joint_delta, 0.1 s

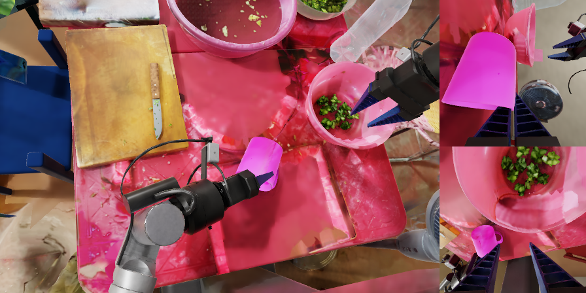R joints -53 -77 44 -96 -104 84 -29, 334 -265 179, -8 29 -95, -53 -82 -20, 50. L joints 8 20 -23 -108 84 49 89, 247 -53 95, 31 -91 -28, 0 -29 96, 7. Camera 166 188 705, 24 -22 -95, -15 -97 18

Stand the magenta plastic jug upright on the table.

L502505501476495501482493
